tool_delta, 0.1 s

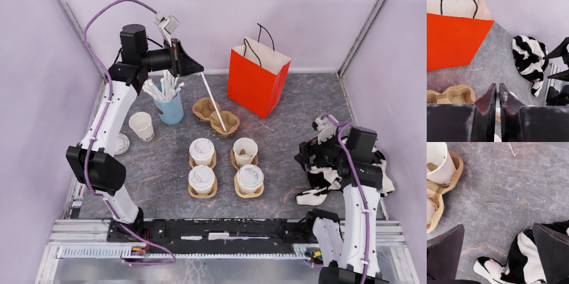R 282 751 389, -41 57 72, 87 -1 50, 85. L -60 565 581, 92 17 36, 39 -46 -79, 4. Camera 953, -3 87 49, 100 3 0

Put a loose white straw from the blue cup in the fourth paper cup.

R500500500500500500501 L489531523485497506497
